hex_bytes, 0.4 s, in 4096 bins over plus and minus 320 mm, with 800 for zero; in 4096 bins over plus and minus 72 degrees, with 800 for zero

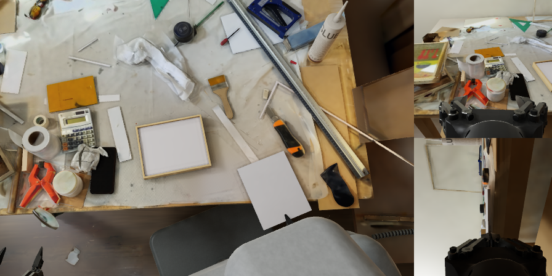R 244 1181 93, -43 2 90, 1 100 -2, 4. L -447 955 -2, -1 57 82, 100 0 1, 89. Camera 1193, 0 96 28, 100 0 0

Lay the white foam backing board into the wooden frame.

7FC6B47F68038007FFFFF800800800800800800000
